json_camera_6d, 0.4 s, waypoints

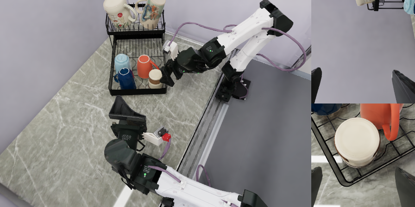R 48 -140 908, -76 -9 65, 46 -78 43, 86. L -98 12 619, 12 -84 52, 2 53 85, 86. Camera 862, -1 -51 -86
{"right": {"position": [0.048, -0.140, 0.908], "rotation": [-0.464, -0.621, -0.631, 0.458, -0.778, 0.429], "gripper": 0.086}, "left": {"position": [-0.098, 0.012, 0.619], "rotation": [0.992, 0.090, -0.083, 0.022, 0.531, 0.847], "gripper": 0.086}}

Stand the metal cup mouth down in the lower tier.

{"right": {"position": [0.048, -0.142, 0.907], "rotation": [-0.457, -0.627, -0.631, 0.464, -0.773, 0.432], "gripper": 0.087}, "left": {"position": [-0.098, 0.012, 0.619], "rotation": [0.992, 0.090, -0.083, 0.022, 0.531, 0.847], "gripper": 0.087}}
